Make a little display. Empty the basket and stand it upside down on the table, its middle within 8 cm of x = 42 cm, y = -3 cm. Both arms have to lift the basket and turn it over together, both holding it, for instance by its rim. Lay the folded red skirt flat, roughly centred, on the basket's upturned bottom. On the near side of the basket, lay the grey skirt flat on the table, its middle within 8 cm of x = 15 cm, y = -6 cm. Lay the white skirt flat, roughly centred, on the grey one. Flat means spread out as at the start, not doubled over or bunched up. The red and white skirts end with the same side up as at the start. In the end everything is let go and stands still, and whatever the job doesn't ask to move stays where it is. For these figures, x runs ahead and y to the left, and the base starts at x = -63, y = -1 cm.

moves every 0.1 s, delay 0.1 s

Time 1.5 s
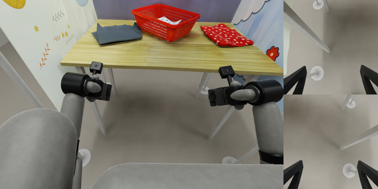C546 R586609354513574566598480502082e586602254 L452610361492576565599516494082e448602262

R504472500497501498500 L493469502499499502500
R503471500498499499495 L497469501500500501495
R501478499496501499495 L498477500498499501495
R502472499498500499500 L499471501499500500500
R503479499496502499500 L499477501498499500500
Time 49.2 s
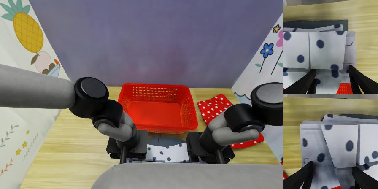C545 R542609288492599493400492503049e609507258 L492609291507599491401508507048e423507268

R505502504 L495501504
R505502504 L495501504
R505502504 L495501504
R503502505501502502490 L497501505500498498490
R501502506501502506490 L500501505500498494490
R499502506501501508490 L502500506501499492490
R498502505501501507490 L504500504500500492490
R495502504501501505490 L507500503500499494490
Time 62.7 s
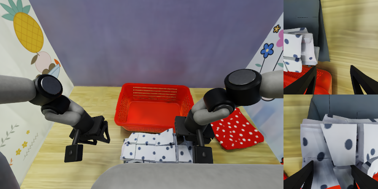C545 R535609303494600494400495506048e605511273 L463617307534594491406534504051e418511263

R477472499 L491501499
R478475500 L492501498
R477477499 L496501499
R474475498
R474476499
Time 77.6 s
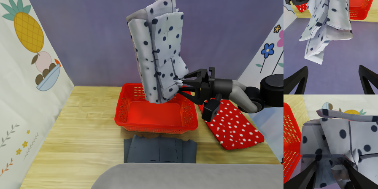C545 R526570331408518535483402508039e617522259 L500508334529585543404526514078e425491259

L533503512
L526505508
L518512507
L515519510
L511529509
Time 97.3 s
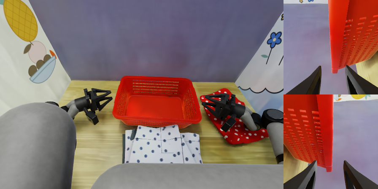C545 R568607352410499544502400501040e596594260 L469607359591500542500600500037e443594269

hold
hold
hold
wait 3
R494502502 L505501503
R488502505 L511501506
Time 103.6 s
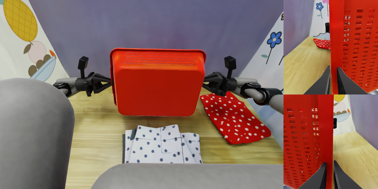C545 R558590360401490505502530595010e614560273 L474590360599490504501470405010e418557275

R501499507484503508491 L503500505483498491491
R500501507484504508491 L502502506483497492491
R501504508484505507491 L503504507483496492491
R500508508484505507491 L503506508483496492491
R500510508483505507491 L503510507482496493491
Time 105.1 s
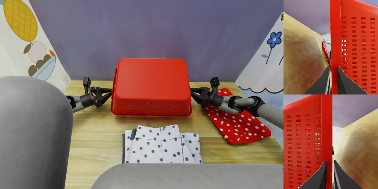C545 R555611368410495544508596527010e611564276 L470612368590496543509404473010e421560278

R496513506484502493504 L501512505483499505504
R498513506484502493500 L503510504484499505500e504500508
R499515504487501490500 L505511503486500508500
R498515503491500488500 L505511502490501510500
R499516503496500485505 L505511504495501513505
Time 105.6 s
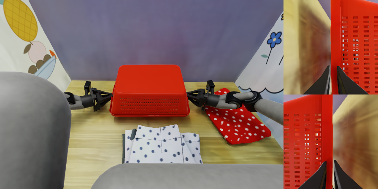C545 R553619369413520544523597501010e610562278 L468620369587522544524403499011e422558280

R500517502499501483500 L506513502498501515500
R499510502501501489500 L507506501500501509500
R498506501501499492500 L507502501501501506500
R499508502501499492500 L506502503501501507500
R497509501501499492500 L507503502501501507500
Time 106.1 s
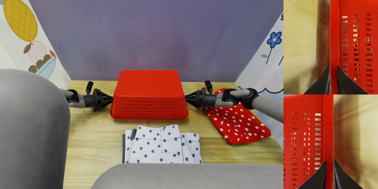C545 R554626370419539544543590498010e610560279 L468627369580541543544410502010e422557281

R496504502501500495500 L506500502501501504500
R495502502502499496500 L505501501500501503500
R495502503502499496500 L505503501500501504500
R496504503502500496500 L507503501501502504500
R496504503502499496500 L508503501501502503500
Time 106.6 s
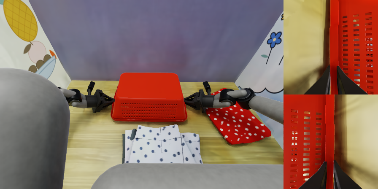C545 R554629369423547544551586498009e609560280 L468630370576548544552415503009e422556281

R497502502 L508500502
R497499502 L509497502
R498498503 L509496501
R498499502 L509496502
R498499503 L508496501
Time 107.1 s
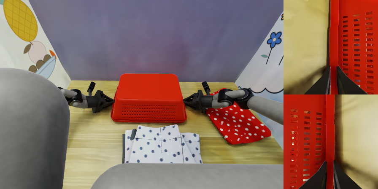C545 R553630369424549544553584498009e609560280 L468631370575549544554416502009e422556281

R498498503 L508497501
R498498502 L507497501
R498498502 L507497501
R498498502 L507497501
R498498502 L507498501
R498498502 L507498501
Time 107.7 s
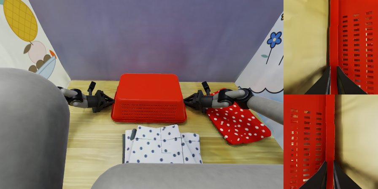C545 R554631369425549544554584498009e609560280 L468631370575550543554416502009e422556281

R498498502 L507497501
R498498502 L507497501
R498498502 L507497500
R498498502 L506497500
R498498502 L507497501
R498498502 L506497500
R498498502 L506498500
R498498502501500500514 L506497500500501499514
R498498502501500500505 L506497500500501499505
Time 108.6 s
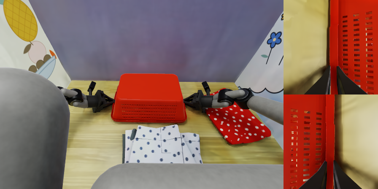C545 R554631370425549544554584499012e609560280 L468631370575550543555416502012e422556281

R498496501500500501507 L506496500501501498508
R497494500 L506496499
R500489498500499502506 L502494498500501498506
R502484495 L499493496
R505480495501498501500 L497491495
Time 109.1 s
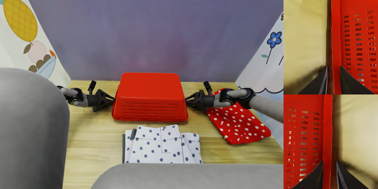C545 R556629369425550544555584498020e610558279 L468629370576549543554416501020e422556281

R510481495501498500500 L494491496
R516482496500493497500 L494493499500500499496
R520484496499489494500 L491496502
R527485501500487490500 L492498504499499500492
R527483503501486490500 L494498506499500499495
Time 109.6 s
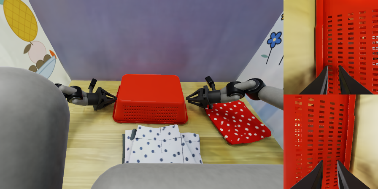C545 R560620364422555529559581507021e611552280 L471625369579547541551414499014e422554281

R524482503500485491500 L496497509500500499494
R521483501499484491500 L496497509500500499500
R522483503500485491506 L496498507
R521483503500485492506 L496499507500499499500
R521486504501485491500 L495500506500499500493
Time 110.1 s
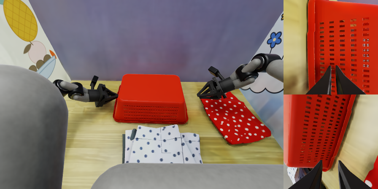C545 R569612364425566505565571526026e607544288 L473623373581543540547412499007e424555284

R520489505502485491500 L495501505500499500493
R517494505502484491500 L494502503
R517496508503484491500 L493503502
R516495509504484492500 L493503501
R516495508504484492500 L493503501
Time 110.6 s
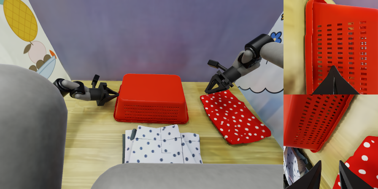C545 R577609366438578486564560548026e601537294 L474622374582542540546411498000e425556285

R518497506503484492505 L493504501
R518498506503484492505 L493504501
R516499507504485492505 L493504501
R515500507505484492500 L492505501
R515502508505484492500e490493505 L492505501
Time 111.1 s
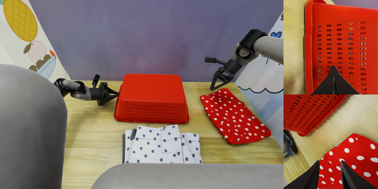C545 R583608369456587476553547571033e596534298 L475622374582541540546411498000e425556285

R515504508505485493500e490494505 L492505500
R515504509507485493500 L492504500
R514503510507484493500 L492504501
R516505509506484493500 L492505501
R514505509507484494500 L494504501
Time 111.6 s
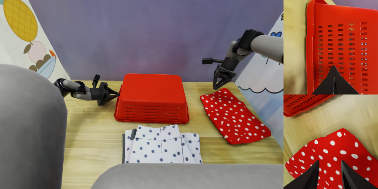C545 R588610373475593474533534588033e593532300 L474623375581542540547412498000e425556285

R514506508507484494506 L497502500
R515507509507484494506e497498501 L499502500
R512506508508485496500e499498500
R513507507508485496500
R511504509509484497500
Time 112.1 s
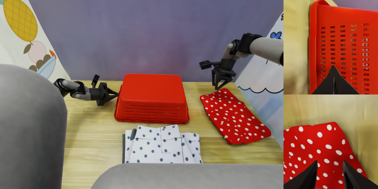C545 R591613377488597481506520598038e592532300 L473623375581542540547412499000e425556285

R512504508509484497500
R513505506508486497500
R511507504507488497500
R509508502506491498500
R509507502505490498505
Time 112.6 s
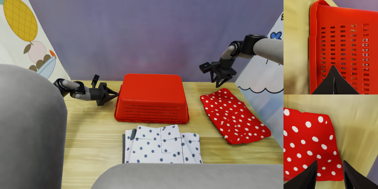C545 R593613382496600494481505598038e594533299 L473623375581542541547412499000e425556285

R511508503506488498505
R510507503505490498500
R510505500502497499500
R509503499
R509502499
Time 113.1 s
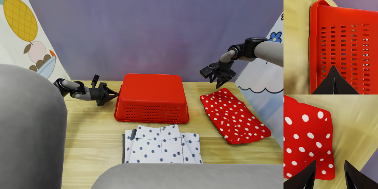C545 R593615383499600499467501594043e595533298 L473623375581542541547412499000e425556285

R509503499
R508503499
R508503499
R506502499
R504501499
R502501500
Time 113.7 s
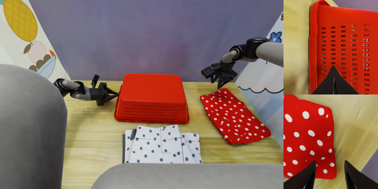C545 R595615383499600499468500595043e595534298 L473623375581542541547412499000e425556285

hold
hold
hold
R498513501 L504501500500502500500
R497523501 L507502501
R497528499499499500500 L509501501500503500500
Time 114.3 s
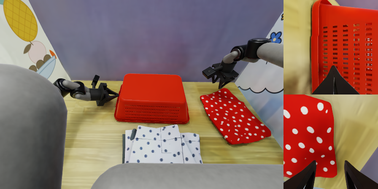C545 R598619383500600500470500595043e595535299 L474624375581544539548412499000e426557286

R492524499 L506499501
R494516501 L503498501
R496512501 L503499500
R497511501 L502499500
R497510501 L502498500
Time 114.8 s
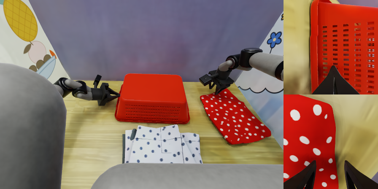C545 R596627383500600500468500595043e592540301 L475624375581544538549413498000e427557287

R496509500 L502499500
R496508500 L502499500
R498509500
R498508500
R498506499500499500460
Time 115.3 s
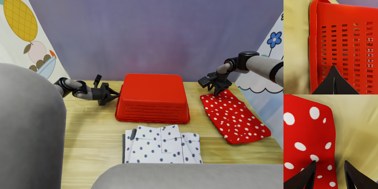C545 R596630383500600500468500595043e590542302 L475624375582544538548412498000e427557287

R498504499500499500460
R498503499500499500472
R498503498499499500491
R498502499499500500492
R499503499499500500492
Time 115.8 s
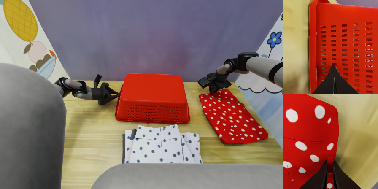C545 R596631383500600500467499595009e590542302 L475624375582543538548412498000e427557287

R499502500
hold
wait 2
R493494498501492501492
R485487497502484501492
R481480498503480501492
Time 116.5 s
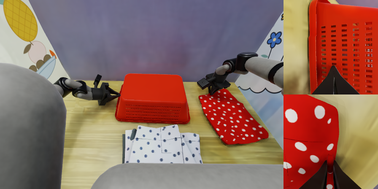C545 R592631381499600499457500590009e591542301 L475624375582543538548412498000e427557287

R484476501504481501492
R487473502505481501492
R486475500504480501492
R489473498504480501492
R491470497504481501492
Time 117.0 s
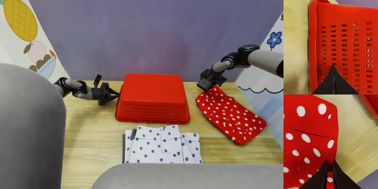C545 R583621379494600503429494570009e594537299 L475624375582543538548412498000e427557287

R495466496504481500492
R497464495505481500492
R497464494505481501492
R497464493504481501492
R493466494504482500492
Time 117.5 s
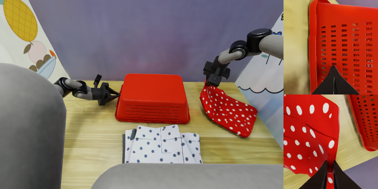C545 R580607374491599505409490541009e597530296 L475624375582543538548412498000e427557287

R488466497504483501492
R477469499504485501492
R470475500504487501492
R478484500503492500492
R476490499501494500492
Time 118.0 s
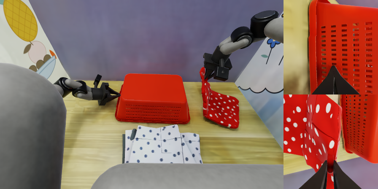C545 R571595373489599507403487519009e598525295 L475624375582543538548412498000e427557287

R470490499501493500492
R468488500502493501492
R466487501503493501492e496499503
R467489500502494500492
R470491499501495500492
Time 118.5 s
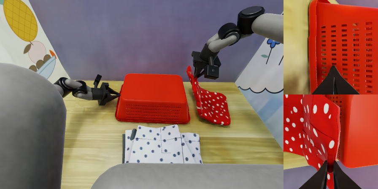C545 R558593372487599506401487508009e595524297 L475624375582543538548412497000e427557287

R467491500502495501492
R465489501502494500492
R468491500501495500492
R466494501501497500492
R465496501502498500492
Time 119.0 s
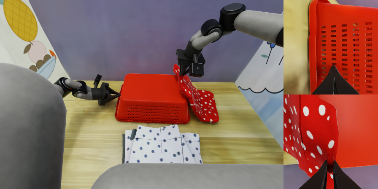C545 R542590372486599506401485501009e590525301 L475624375582543538548412497000e427557287

R470497500
R466496500
R464496502
R466497500
R467498501
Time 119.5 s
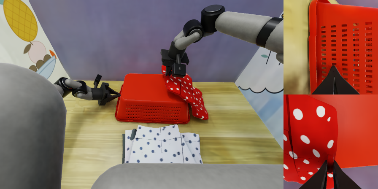C545 R526591372485599507401485499009e583526304 L475624375582543538548412497000e427557287

R467499502
R469499501
R466500500
R466502502
R471502501
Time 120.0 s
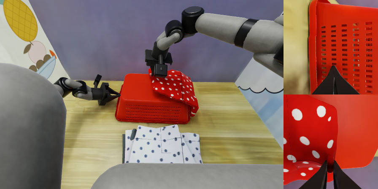C545 R511592373485599507401485500009e574527308 L475624375582543538548412497000e427557287

R469503500
R469507503
R474505503
R470504501
R471505504
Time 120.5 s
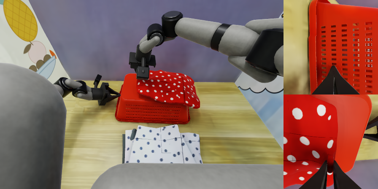C545 R497594373485599507401485499009e564530310 L475624375582543538548412497000e427557287

R477506501
R479505500
R484505503
R486507502
R488504500
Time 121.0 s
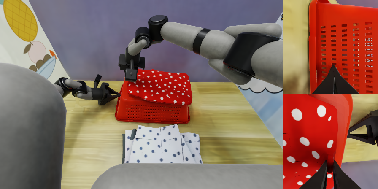C545 R488598374486599507401486499009e555533312 L475624375582543538548412497000e427557287

R490503502
R493503503
R494504501e494507501
R493503501
R493504501
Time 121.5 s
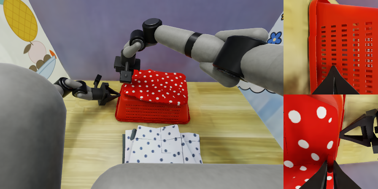C545 R484600374485599508401485500009e551535312 L475624375582543538548412497000e427557287

R493504500
R495502500
R498500501
hold
hold
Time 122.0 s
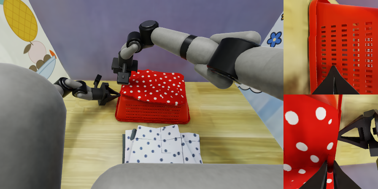C545 R482601374486599508401486499009e549535312 L475624375582543538548412497000e427557287

hold
hold
R501500501500500500514
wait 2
R500500500500500500492
R500500500500500500491
